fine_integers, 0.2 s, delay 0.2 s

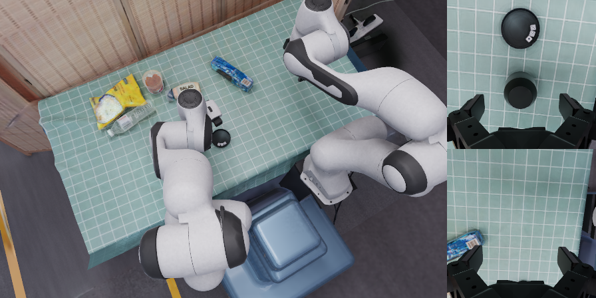R 322 -256 309, -2 0 -100, -100 2 2, 85. L 301 142 174, -1 0 -100, -100 -4 1, 85. Camera -103 253 1368, 26 -14 -96, -47 -88 0
32183,-25621,30865,21841,-22390,-240,8491,30129,14203,17411,22610,-21704,-32,8497

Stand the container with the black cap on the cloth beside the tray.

32180,-25621,30863,21840,-22390,-241,8490,30184,14282,17220,22565,-21771,-64,8500
